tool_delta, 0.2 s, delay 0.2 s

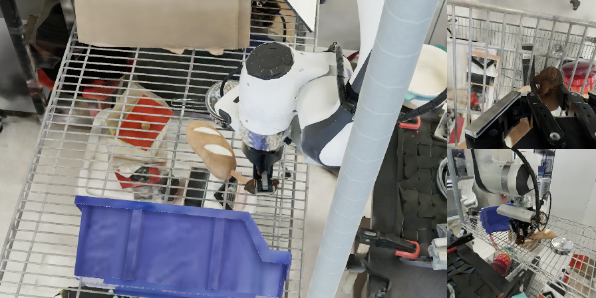R 70 1114 656, 0 100 0, 4 0 -100, 30. Camera 1130, 0 84 55, 100 0 0

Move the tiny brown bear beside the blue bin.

R476503429500500501471
